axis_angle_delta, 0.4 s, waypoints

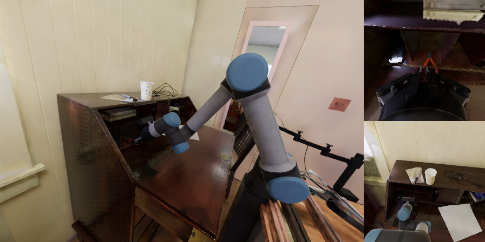R 670 213 42, 74 7 -67, 10 -99 0, 9. Camera 193 678 422, 39 -86 -32, -87 -46 17

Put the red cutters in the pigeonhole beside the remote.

position: 3.7 0.0 -0.4; rotation: -0.44 -0.90 0.01 0.1; gripper: 0.0
